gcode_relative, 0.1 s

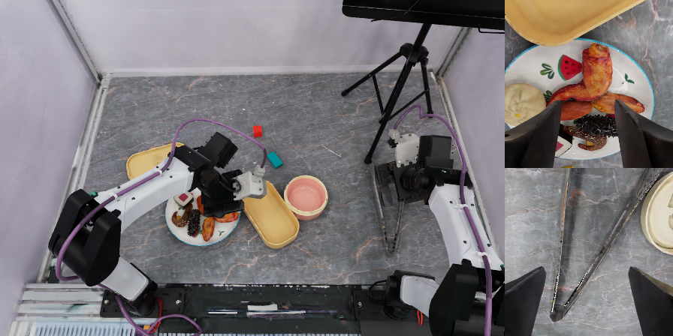R 254 -330 99, 50 5 -87, 22 -97 7, 84. L 229 119 77, 5 -32 -94, -100 -8 -3, 51. Camera -169 7 969, 49 3 -87, 1 -100 -3

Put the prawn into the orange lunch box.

T2 G91 G1 X0.0 Y0.0 Z0.0 A0.0 B0.0 C0.0 S49.8
